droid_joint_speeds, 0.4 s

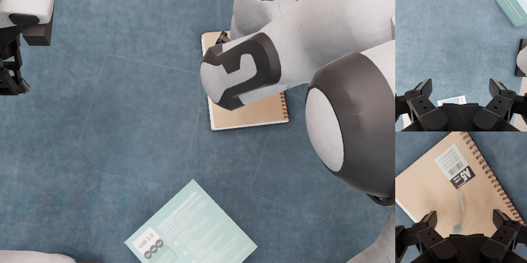R joints 13 18 5 -144 -5 161 4, 439 -99 35, 0 0 -100, -44 -90 0, 85. L joints 1 -41 0 -153 -1 112 44, 328 246 318, -1 -1 -100, -100 -2 1, 85. Camera 14 -13 1020, 29 1 -96, 3 -100 0

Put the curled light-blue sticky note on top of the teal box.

[0.00, 0.00, 0.00, 0.00, 0.00, 0.00, 0.00, 0.00, 0.00, 0.00, 0.00, 0.00, 0.00, 0.00, 0.00, 0.00]
